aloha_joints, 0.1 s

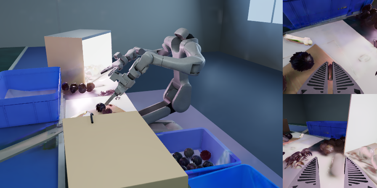R joints -119 -55 36 -135 64 -37 7, 539 -253 95, 84 43 -34, 45 -89 -1, 84. L joints 20 72 56 -106 -86 61 1, 641 244 41, 56 -33 -76, -50 -86 1, 12. Camera 954 1751 657, -32 -88 -34, -94 34 0
[0.354, 1.262, 0.975, -1.849, -1.504, 1.056, 0.020, 0.10, -2.084, -0.953, 0.629, -2.364, 1.116, -0.639, 0.126, 0.70]

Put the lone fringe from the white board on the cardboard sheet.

[0.367, 1.278, 0.979, -1.859, -1.493, 1.041, 0.008, 0.05, -2.084, -0.953, 0.629, -2.364, 1.116, -0.639, 0.126, 0.71]
